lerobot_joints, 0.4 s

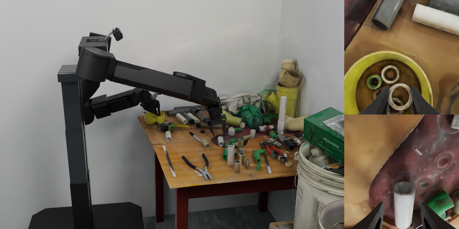R joints -71 -7 107 -32 -61 28 60, 570 22 22, 20 -14 -97, 96 -17 22, 44. L joints -14 -8 1 120 -2 34 -73, 295 316 44, 50 31 -81, 53 -85 1, 26. Camera 84 -1758 797, 13 93 -34, 99 -14 0
{"right_j1.pos": -71.0, "right_j2.pos": -7.0, "right_j3.pos": 106.6, "right_j4.pos": -31.8, "right_j5.pos": -61.1, "right_j6.pos": 28.4, "right_j7.pos": 60.0, "right_grip.pos": 44, "left_j1.pos": -13.8, "left_j2.pos": -8.0, "left_j3.pos": 0.9, "left_j4.pos": 119.9, "left_j5.pos": -2.4, "left_j6.pos": 33.9, "left_j7.pos": -73.0, "left_grip.pos": 26}

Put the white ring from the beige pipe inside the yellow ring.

{"right_j1.pos": -69.2, "right_j2.pos": -9.3, "right_j3.pos": 107.7, "right_j4.pos": -25.2, "right_j5.pos": -59.8, "right_j6.pos": 30.8, "right_j7.pos": 56.9, "right_grip.pos": 44, "left_j1.pos": -12.2, "left_j2.pos": -8.4, "left_j3.pos": 1.5, "left_j4.pos": 117.9, "left_j5.pos": -1.3, "left_j6.pos": 33.5, "left_j7.pos": -75.9, "left_grip.pos": 38}
